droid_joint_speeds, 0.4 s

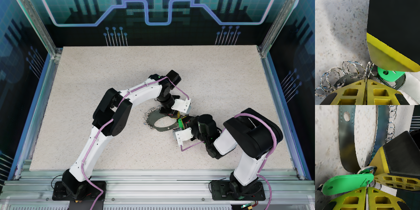R joints 31 102 15 57 -3 -90, 302 -115 26, 71 49 -50, 44 25 87, 3. L joints -41 141 113 -51 28 69, 331 -88 17, -19 -45 -87, -91 40 -1, 2. Camera -159 -2 953, 50 1 -86, 0 -100 -1

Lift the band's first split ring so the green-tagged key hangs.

[0.00, 0.02, 0.00, 0.02, -0.01, 0.00, 1.00, 0.00, -0.01, -0.01, 0.01, -0.04, 0.00, 1.00]
